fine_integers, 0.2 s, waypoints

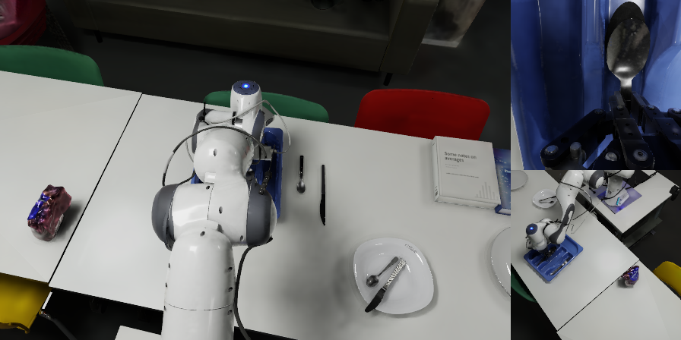R 735 92 22, 0 0 -100, -19 98 0, 12. Camera 12 -95 1110, 53 12 -84, 22 -98 0
73528,9208,2240,2997,-31270,-2,1207

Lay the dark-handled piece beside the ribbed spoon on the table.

73409,9180,4437,2966,-31243,0,0
